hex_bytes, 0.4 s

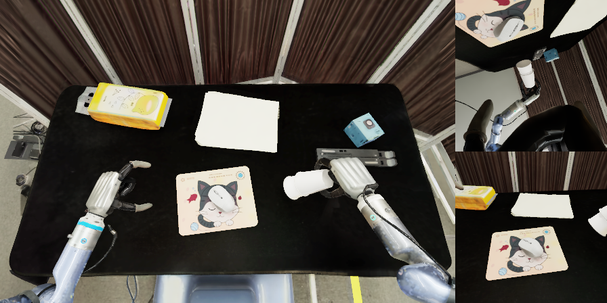R 258 688 188, -58 81 4, -18 -18 97, 57, tips -19 87 127, -34 132 142, -31 77 86, -48 80 77, -59 83 58. L -220 649 161, 92 35 16, -5 -31 95, 94, tips 12 76 133, 25 159 140, 27 84 83, 38 88 64, 54 84 56. Camera 854, -1 93 37, 100 1 0

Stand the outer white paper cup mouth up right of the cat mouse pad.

87C87887D753A847F0746800800800800800800800800800800800800800800800730866A778545F17791A7800800800800800800800800800800800800800800800
